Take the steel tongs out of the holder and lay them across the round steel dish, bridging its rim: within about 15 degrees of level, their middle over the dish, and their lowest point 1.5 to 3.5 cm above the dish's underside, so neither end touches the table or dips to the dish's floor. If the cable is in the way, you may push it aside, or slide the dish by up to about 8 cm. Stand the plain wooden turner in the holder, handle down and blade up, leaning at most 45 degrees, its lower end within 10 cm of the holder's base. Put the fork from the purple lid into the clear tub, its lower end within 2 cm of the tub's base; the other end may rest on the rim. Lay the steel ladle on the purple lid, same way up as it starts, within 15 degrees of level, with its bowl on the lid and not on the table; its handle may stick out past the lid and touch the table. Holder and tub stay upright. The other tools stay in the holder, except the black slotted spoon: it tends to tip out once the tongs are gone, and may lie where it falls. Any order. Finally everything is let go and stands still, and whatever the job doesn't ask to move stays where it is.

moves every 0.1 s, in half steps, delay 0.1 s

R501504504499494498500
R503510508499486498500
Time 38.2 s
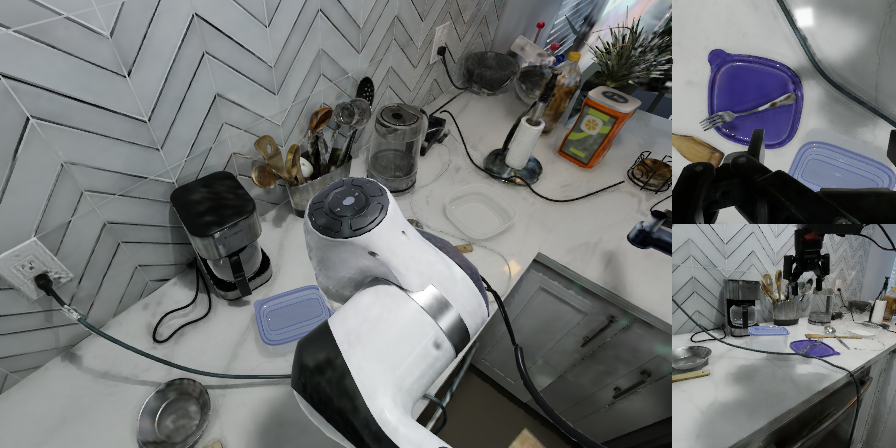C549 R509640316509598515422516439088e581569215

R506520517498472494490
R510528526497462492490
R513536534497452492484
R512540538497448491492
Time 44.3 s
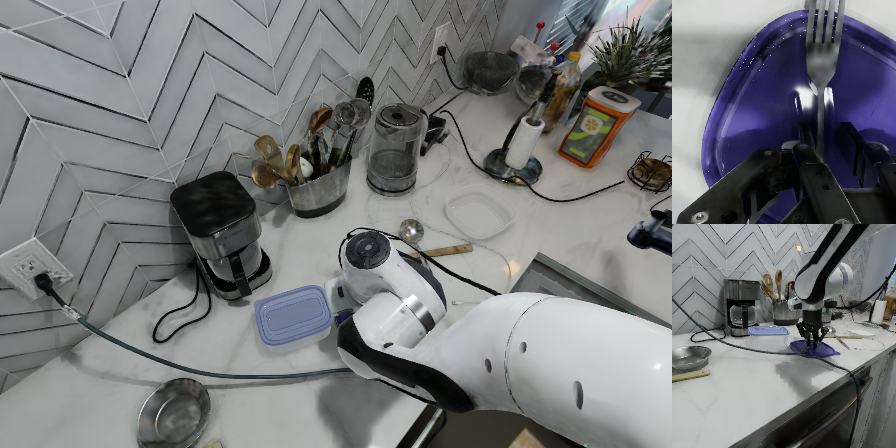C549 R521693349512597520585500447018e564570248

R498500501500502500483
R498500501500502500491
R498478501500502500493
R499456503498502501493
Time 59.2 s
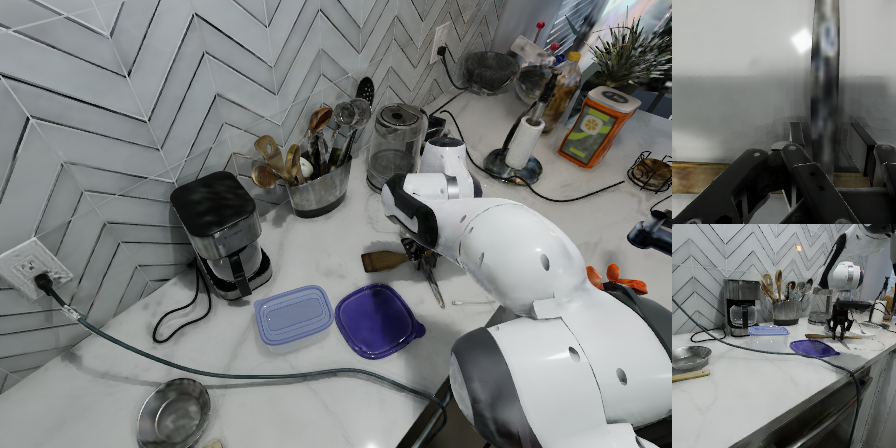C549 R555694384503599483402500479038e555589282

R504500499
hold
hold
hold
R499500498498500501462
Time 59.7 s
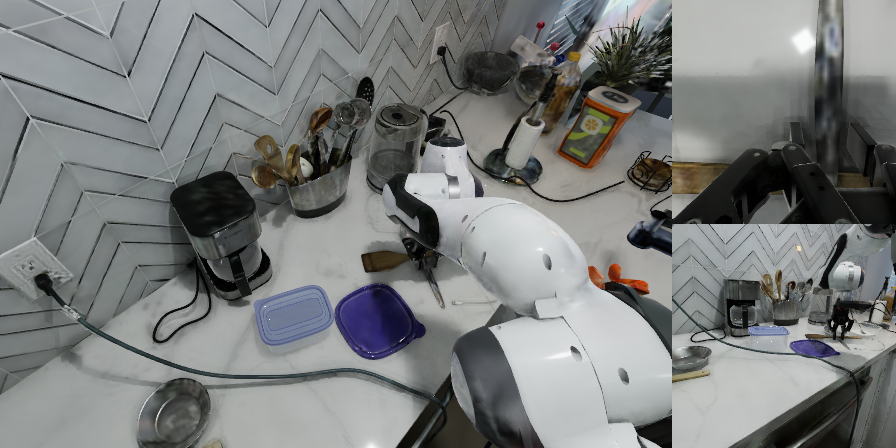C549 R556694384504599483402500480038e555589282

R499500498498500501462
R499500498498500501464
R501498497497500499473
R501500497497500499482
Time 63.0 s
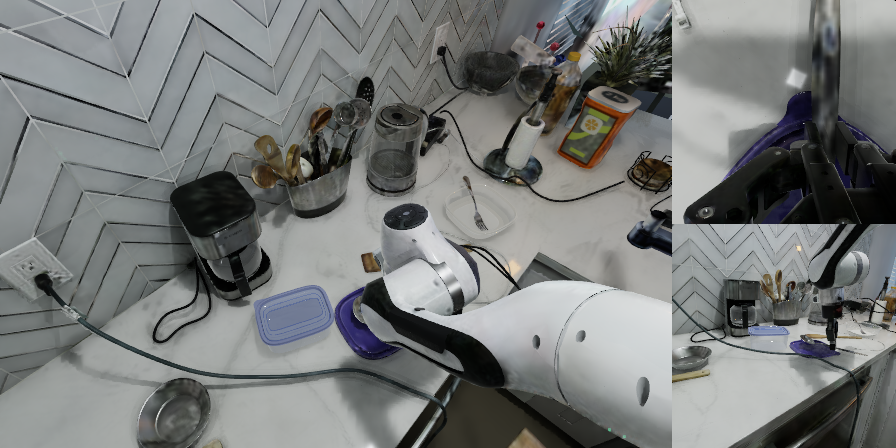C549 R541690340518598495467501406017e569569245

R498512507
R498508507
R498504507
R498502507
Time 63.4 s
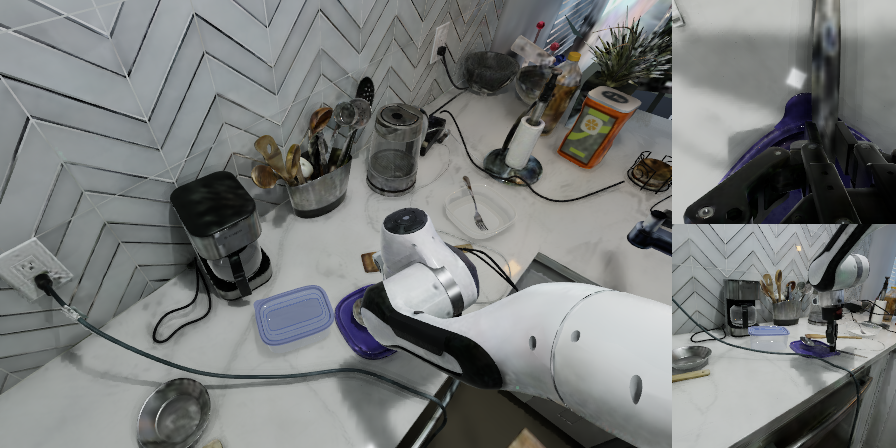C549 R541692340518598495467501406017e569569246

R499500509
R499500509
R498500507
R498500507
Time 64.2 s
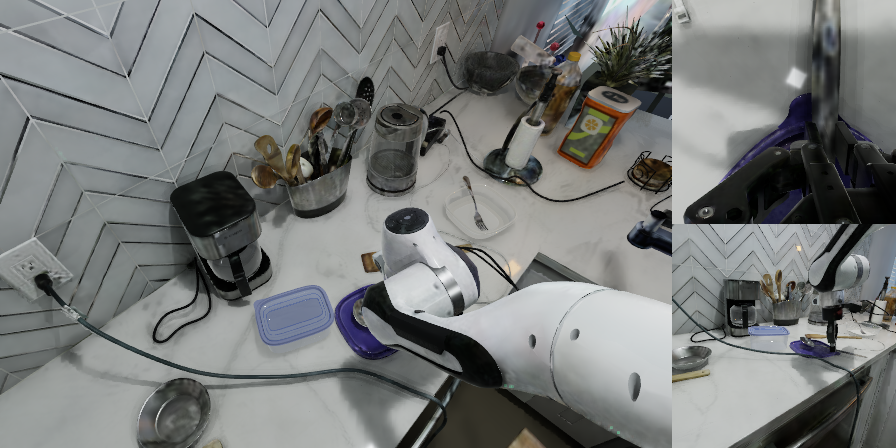C549 R541692341518598495470501405017e569569246

R494500502
R496500500
hold
hold
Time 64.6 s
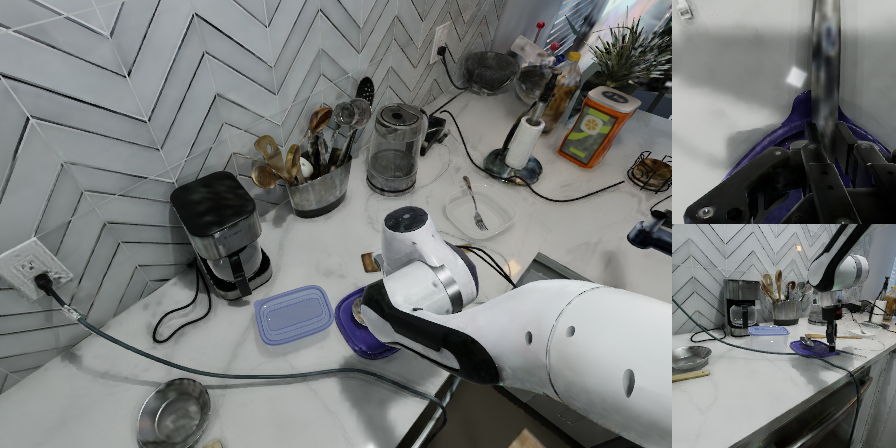C549 R540692341517598495469501405017e568569247

hold
hold
hold
hold
R501498497500500500527
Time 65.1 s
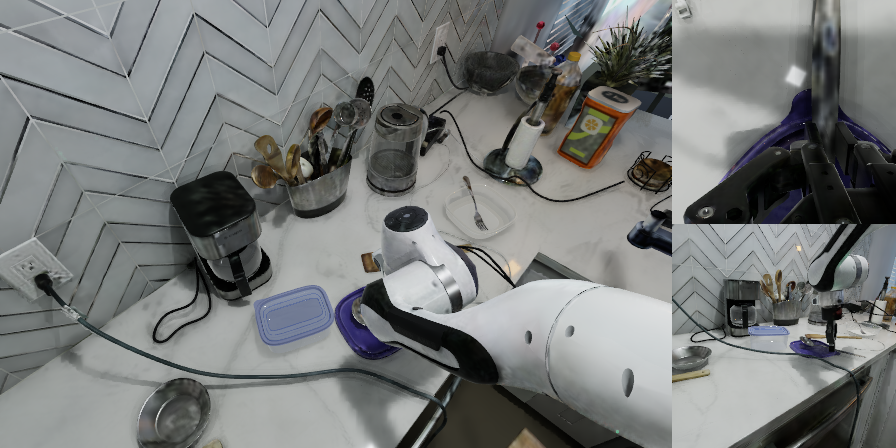C549 R540692341517598495469500405017e568569247

R501498497500500500527
R501498497500500500527
R501498497500500500520
R501498497500500500511
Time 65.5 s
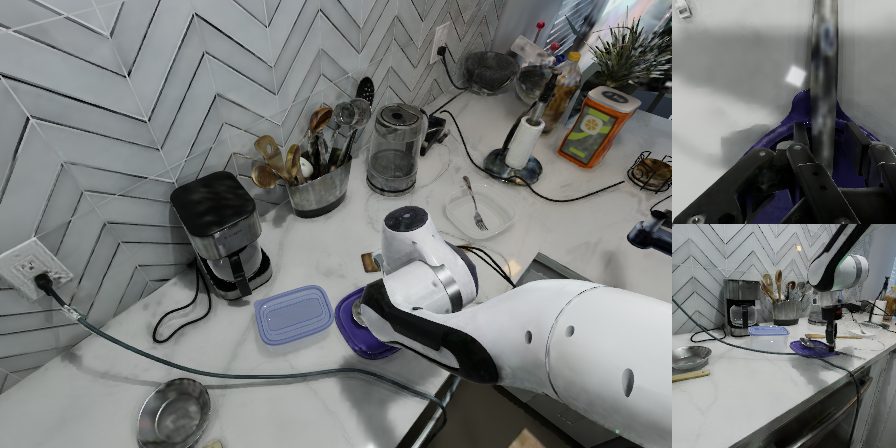C549 R540692341517598495469500405041e568569247

R501498497
R501498497
R501498497
R501498497
R501498497
hold
R501500497
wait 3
R499480498
R499458498
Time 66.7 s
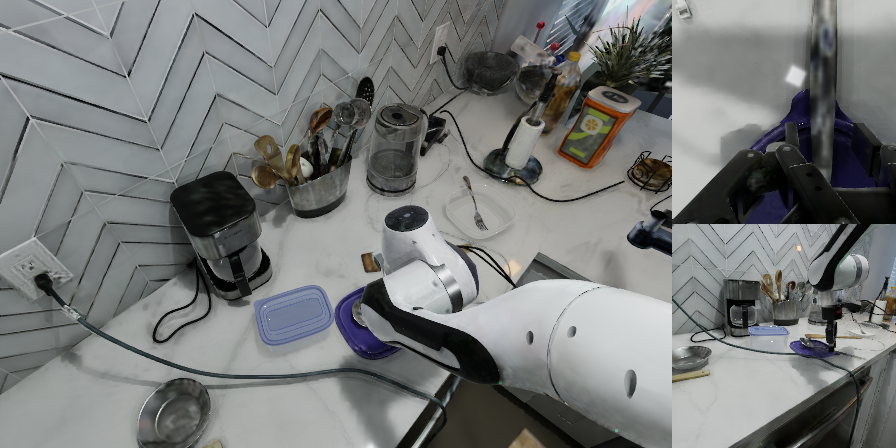C549 R540691341517598495469500405044e569569246

R492426512501502504500
R484402527505504507500
R473396555509510514500
R465402577513514519500
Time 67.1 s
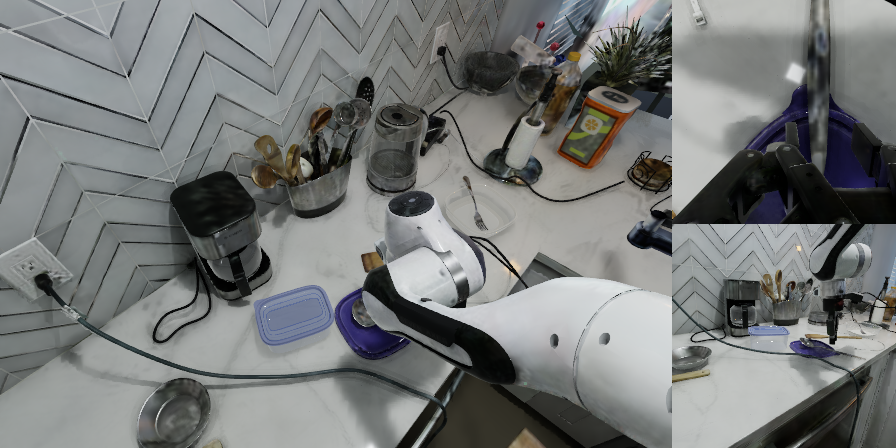C549 R539679343514599496467501406044e571569243

R458410601517518523500
R458414618519522527500
R456418629519524529500
R454420641522524530500
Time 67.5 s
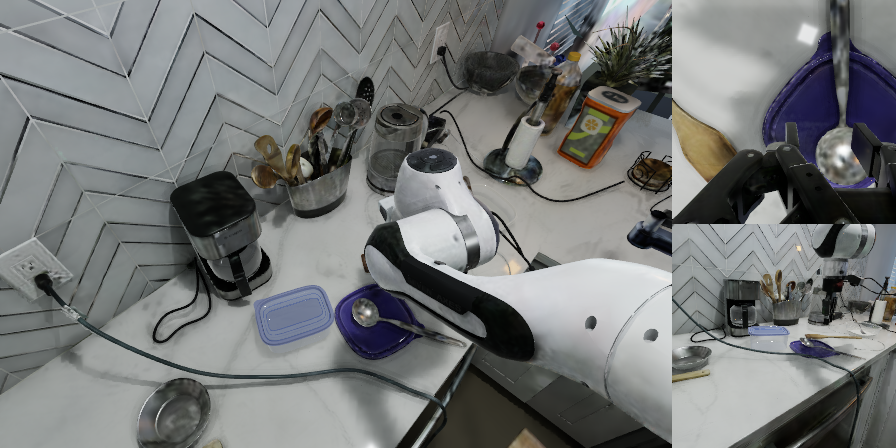C549 R532664356499600505457504410044e572569243

R451424648524524530500
R450426653524524530500
R448426654524524530500
R449426655524526530500
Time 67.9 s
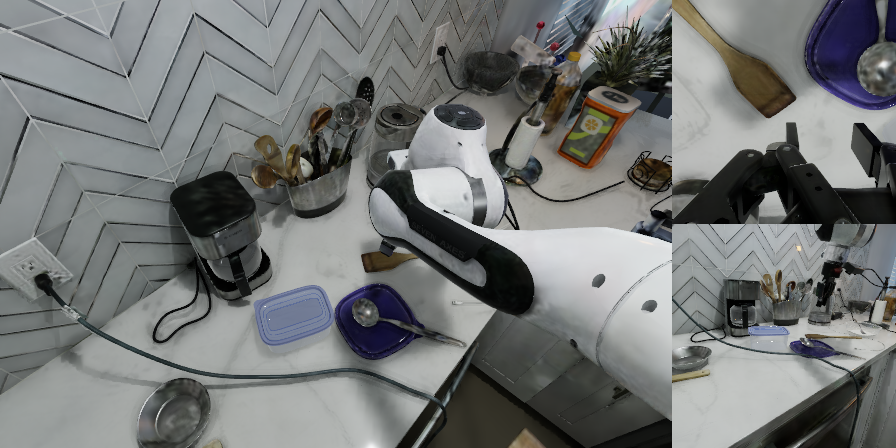C549 R525649374482597517445505416044e569570248

R451426655524526530500
R451426657523526528500
R451426657523526528500
R450424657523528528500
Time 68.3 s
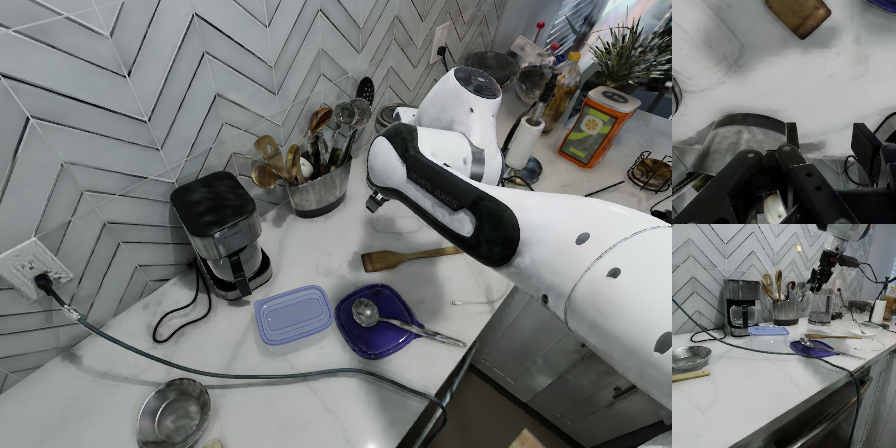C549 R518635392469590531436504424044e565572255

R449428655523528528500
R449430651521530528500
R456448629517526523500
R464462609513522519500
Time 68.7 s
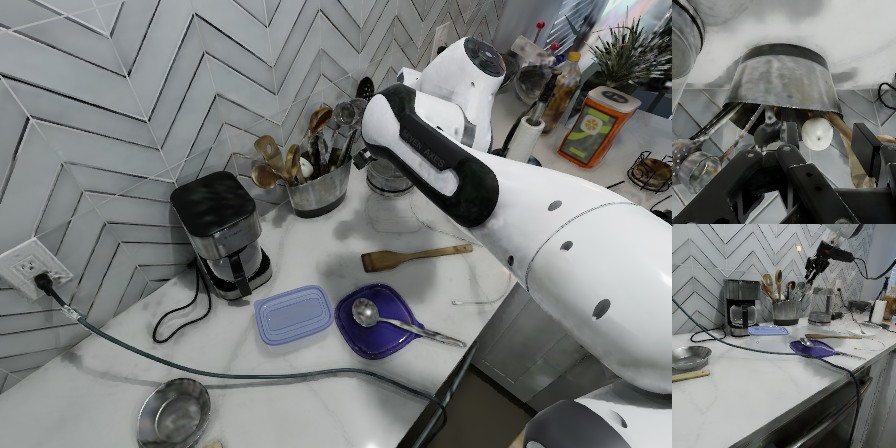C549 R512622410460581544427502431044e560576263

R474484580509516512500
R482498556505512507500
R489506540501508504500
R492510531501508504500
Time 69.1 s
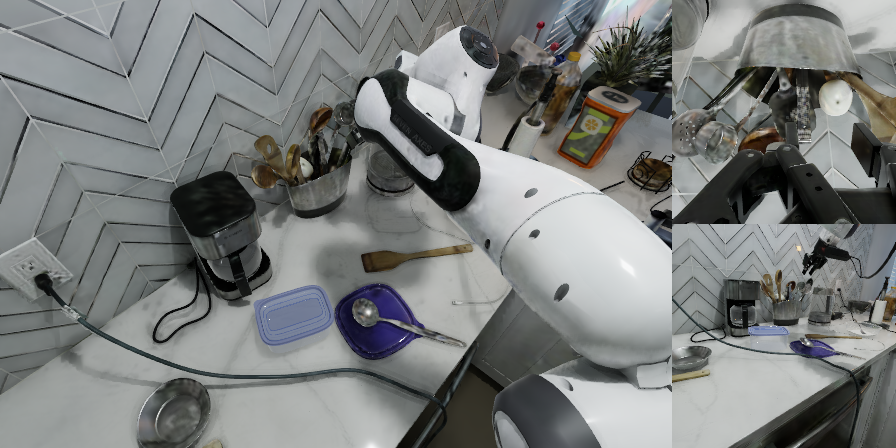C549 R509619416459578548425501434044e558579268

R493510528501508504500
R494512524501506502500
R493512522
R495508517
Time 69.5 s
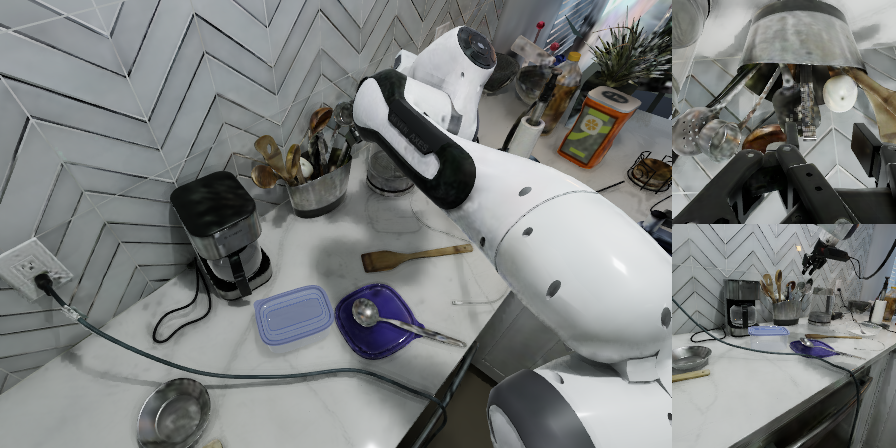C549 R509620418459577549424500436044e557579269

R497504510
hold
hold
R501496497
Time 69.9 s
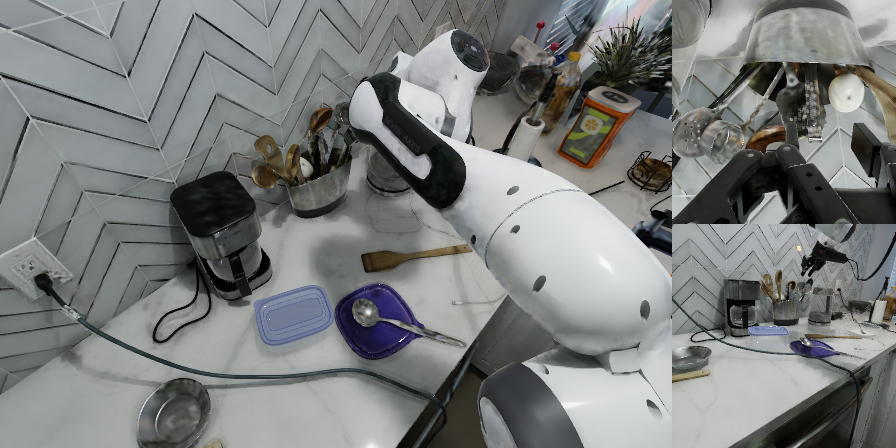C549 R508621420460577550423501437044e556581271

R500498496
R500500496
R500500496
R500500496
R500500496
R500502496
R500500496
R491510505504498505500
R482518515508496510500
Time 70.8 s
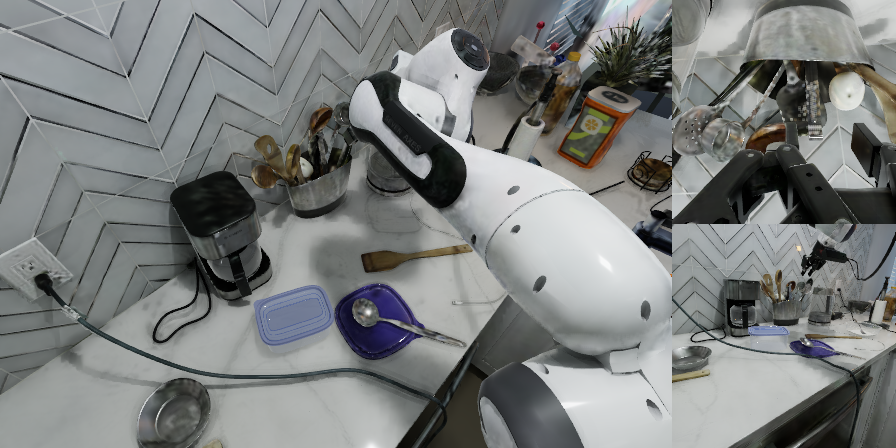C549 R508620420459577550423500437044e556581271

R465534532516494515500
R456552548524492519500
R464552546522492513500
R463558550525492514500
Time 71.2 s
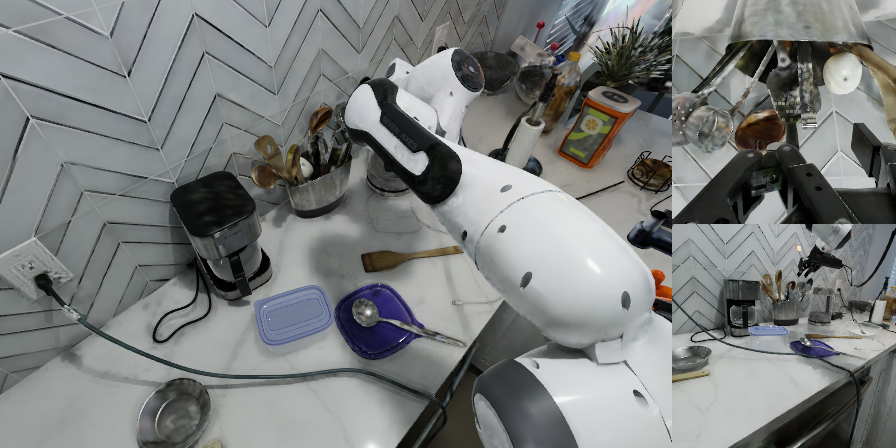C549 R501624425450568554424497435044e555583274

R460554553527490516500
R463546550527490516500
R464544552523492511500
R464538554520494508500
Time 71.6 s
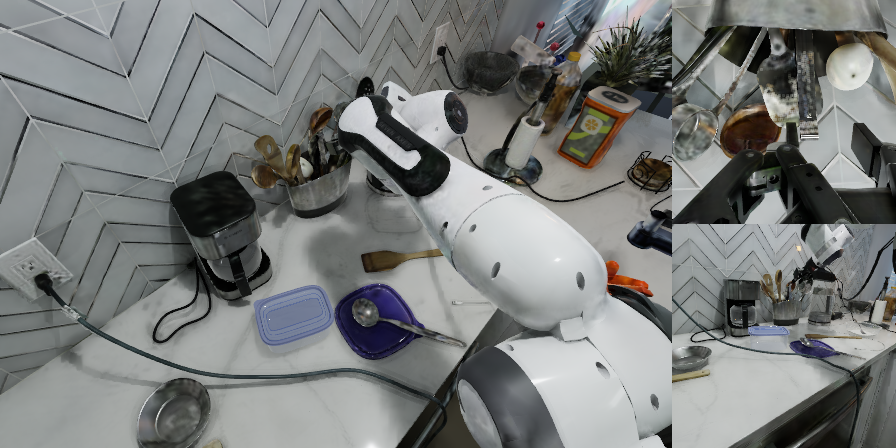C549 R495632431442557559427497432044e554587279

R464528552517496506500
R466524551514496503500
R472520546511498500500
R477516543510498498500
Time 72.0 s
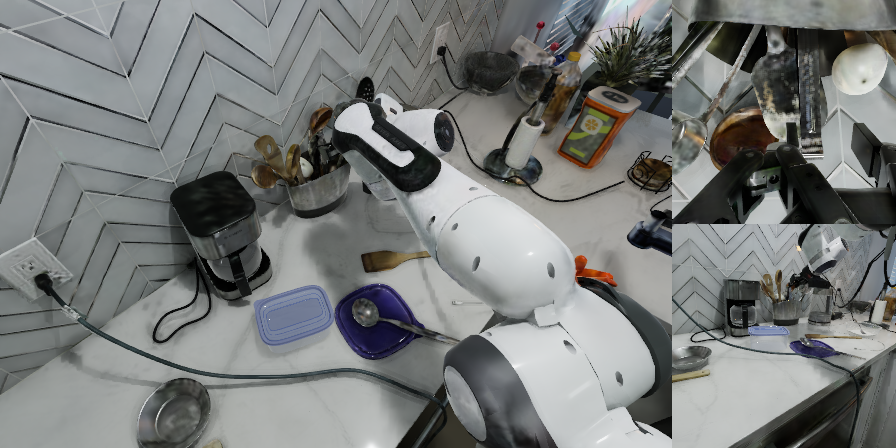C549 R490637436440553560428497431044e552592284

R482512537508498499500
R484510532508498499500
R485510529508500499500
R486510526506500498500
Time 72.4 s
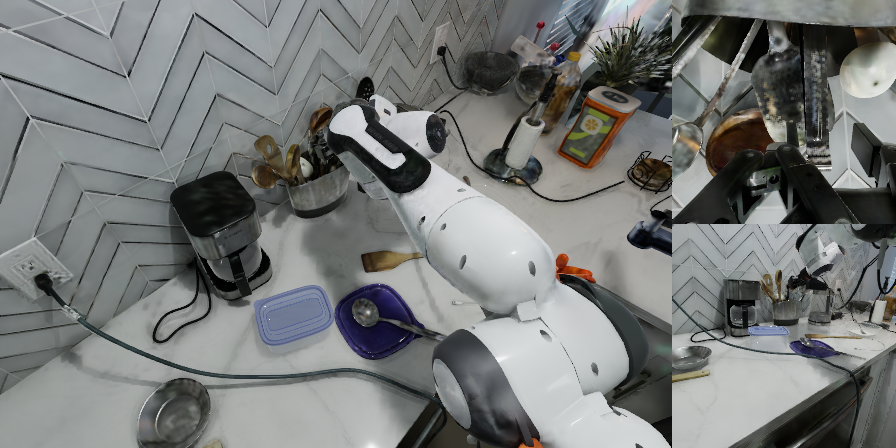C549 R488638439439552561428498430044e551596287

R484512525506500498500
R486510525
R488508519
R491506516
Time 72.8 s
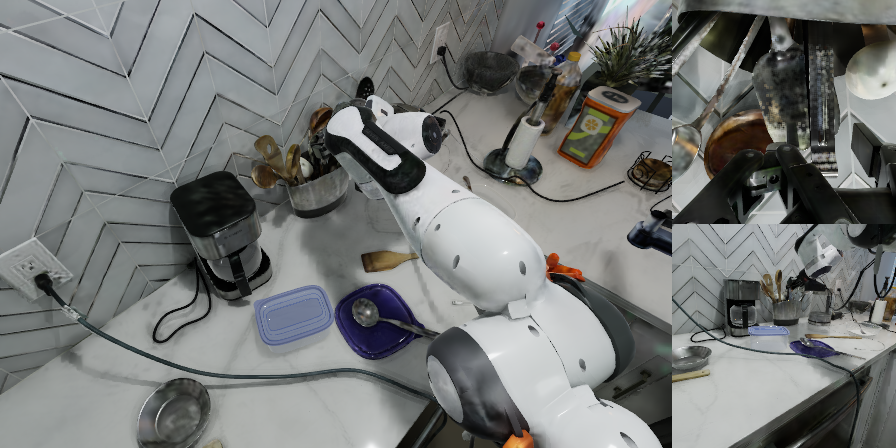C549 R487639441439551561429498430044e550598289

R493504511
R493504509
R495504508
R495506508
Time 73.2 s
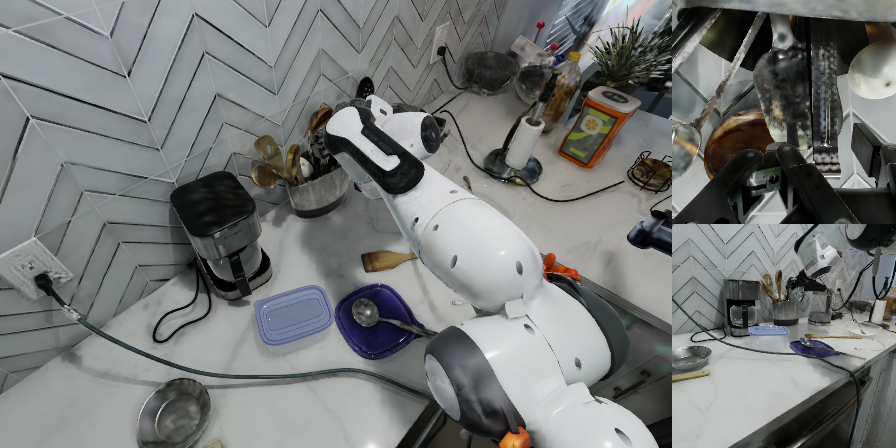C549 R487639441439551561429498430044e550599290

R495506508
R496506506
R497504503
hold
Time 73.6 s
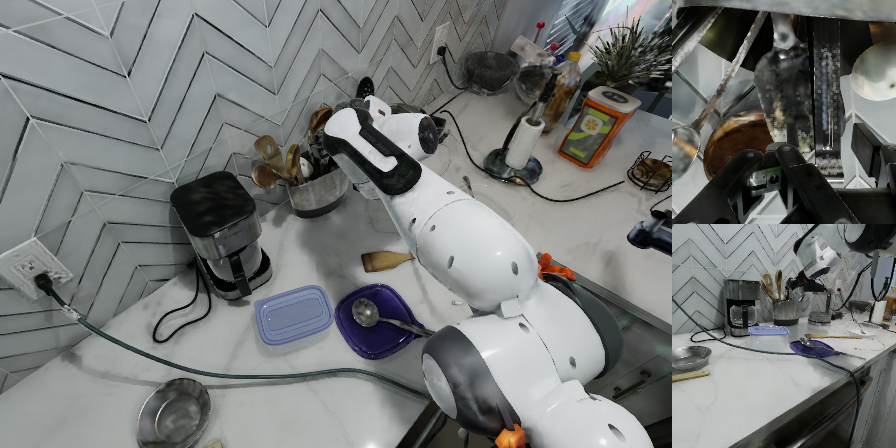C549 R486640442439550562428499430044e550600290

hold
R504498499
R504500499
R504500499
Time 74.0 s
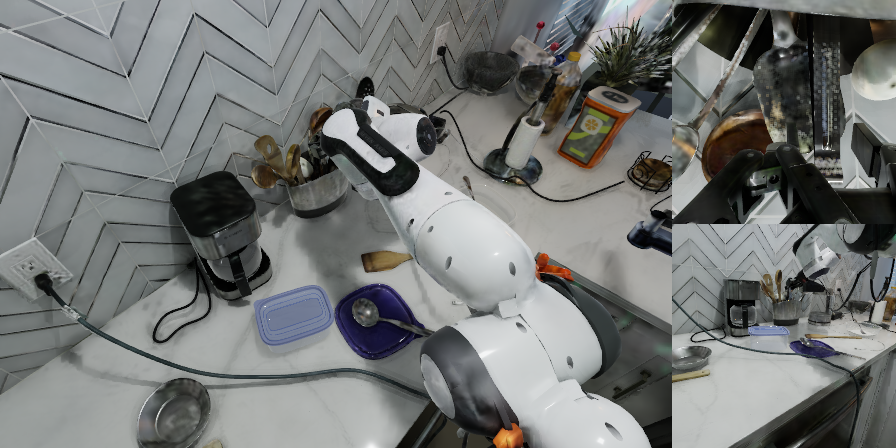C549 R486640443440550562428500430044e549600290

hold
hold
hold
hold
R501500497500498500460
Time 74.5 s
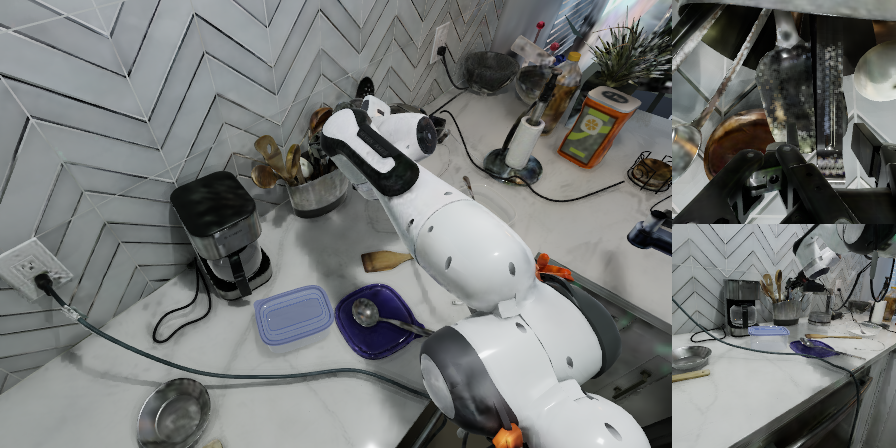C549 R486640443440550562428500430044e549600290

R501500497500498500460
R501500497500498500460
R501500497500498500467
R501500497500498500476
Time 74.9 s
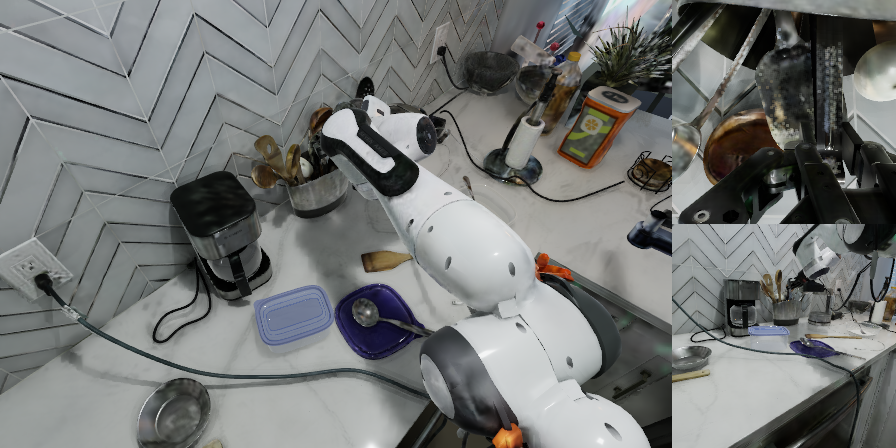C549 R486640443440550562428500430018e549600290

R501500497500500500481
R502480495501500502482
R504460494501500504482
R507436491
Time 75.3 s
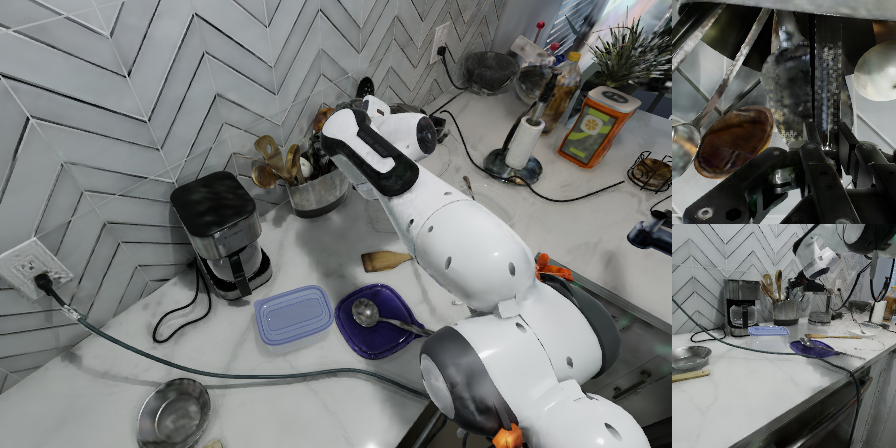C549 R486639443440550562428501430018e549600290

R508416488504498505490
R510408486502498506490
R509408484503500508490
R511408483501500508490
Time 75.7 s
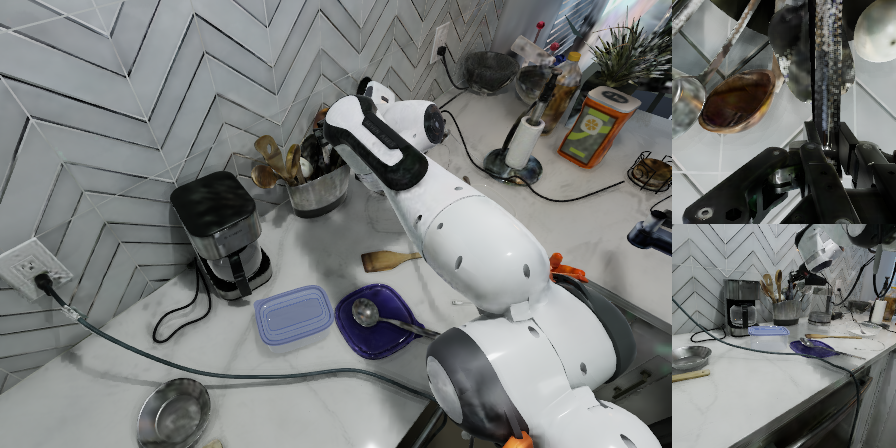C549 R487629442439547564429503430018e551597288

R511408483499500509490
R516396479500502511490
R520384478502502512490
R525366469506502517490
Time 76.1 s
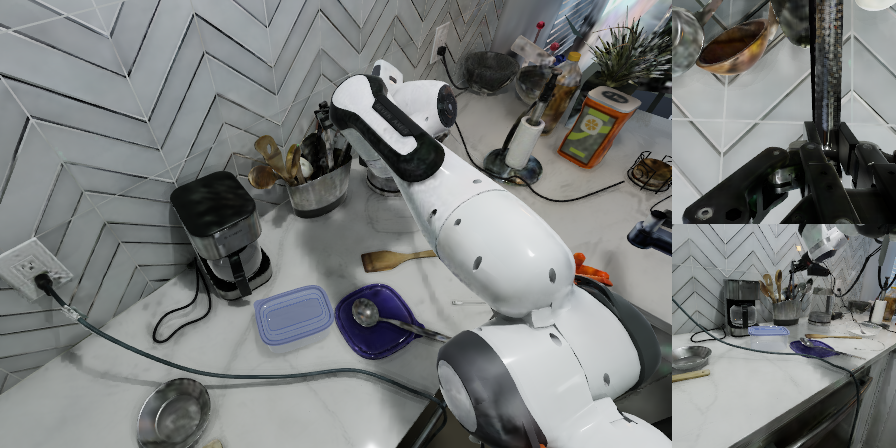C549 R489615440437543565429503430018e552593285

R529354464510500520490
R528360460510500520490
R525374457508498521490
R520412450498500511490
